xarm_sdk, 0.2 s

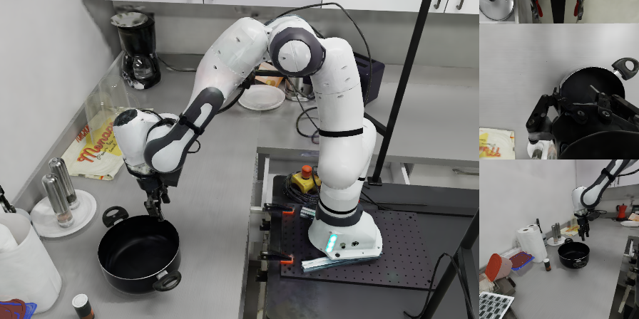R 514 35 179, -19 0 -98, 0 100 0, 71. Camera 202 880 1108, 7 -76 -64, -100 -10 0
arm.set_servo_cartesian([513.5, 35.2, 179.4, 179.8, -10.9, 179.8])
arm.set_gripper_position(683)

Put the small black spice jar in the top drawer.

arm.set_servo_cartesian([537.4, 68.3, 176.2, 180.0, -12.0, 179.4])
arm.set_gripper_position(681)
